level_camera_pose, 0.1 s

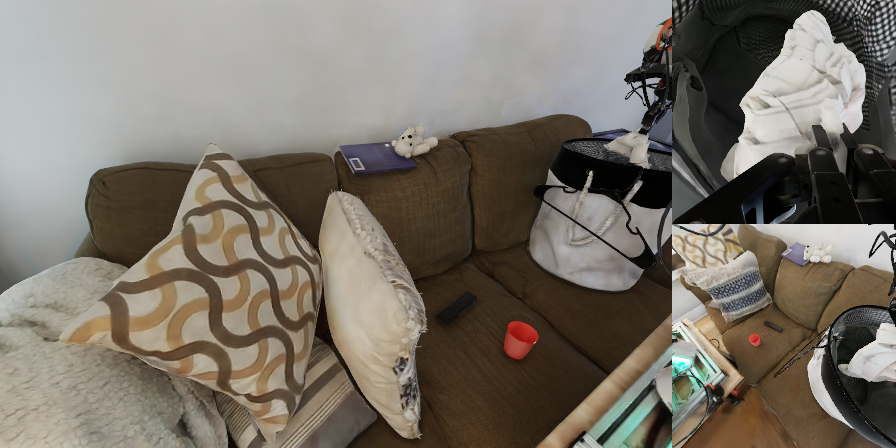R 968 310 1046, 10 98 20, 80 -20 57, 10. Camera 855, 3 56 83, 100 -6 0
R742578512510598520580480557010

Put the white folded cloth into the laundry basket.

R744587510506599514580487559000
